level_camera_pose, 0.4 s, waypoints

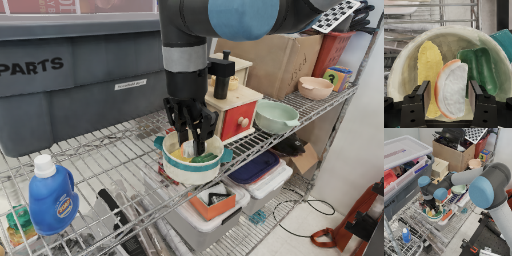R 21 293 424, 13 99 -7, 65 -14 -75, 39. Camera 356, 4 52 86, 100 -8 0
R505573356513599493565486425039

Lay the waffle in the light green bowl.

R505561357513599493565486425039
